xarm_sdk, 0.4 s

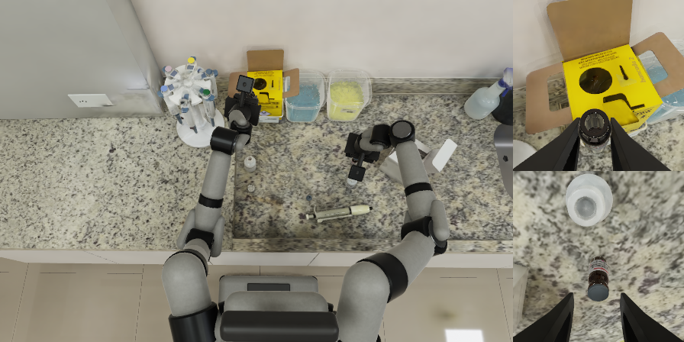R 500 -278 67, 6 -3 -100, 30 95 -1, 39. L 629 63 210, 81 -27 -52, -31 -95 1, 25. Camera 15 27 1242, 35 2 -94, 1 -100 -1
right.set_servo_cartesian([499.8, -278.0, 66.9, -179.4, 3.6, 162.5])
right.set_gripper_position(365)
left.set_servo_cartesian([629.2, 63.1, 210.1, 179.2, -59.0, -17.3])
left.set_gripper_position(234)

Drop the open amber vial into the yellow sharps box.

right.set_servo_cartesian([499.9, -276.4, 59.0, -179.4, 3.4, 161.9])
right.set_gripper_position(360)
left.set_servo_cartesian([687.0, 47.1, 210.0, 179.9, -60.1, -18.2])
left.set_gripper_position(134)
